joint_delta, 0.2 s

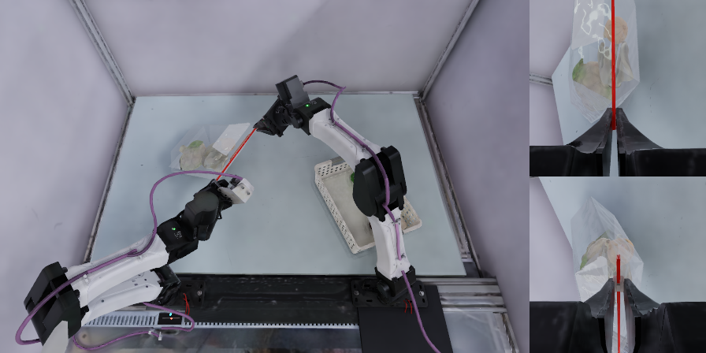R joints 32 125 112 -32 -10 70, 463 52 176, 51 52 -69, -35 -61 -71, 9. L joints -48 52 24 7 -35 36, 269 171 170, 93 -20 -30, -36 -61 -71, 2. Camera -171 9 958, 50 3 -86, 1 -100 -3

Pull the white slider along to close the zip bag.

R483531543489493486491 L503502500494505505498
